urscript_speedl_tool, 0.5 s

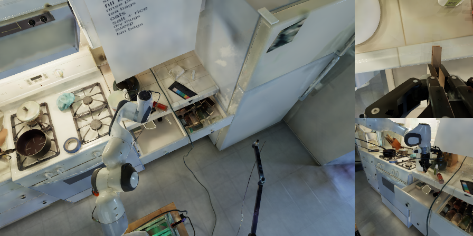R -216 1369 730, -11 98 17, 95 6 30, 10. Camera 1436, 0 89 46, 100 0 0

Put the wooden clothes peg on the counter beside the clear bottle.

speedl(in_tool([0.032, 0.003, 0.044, 0.00, 0.01, -0.03]), a=5)
rq_move(255)
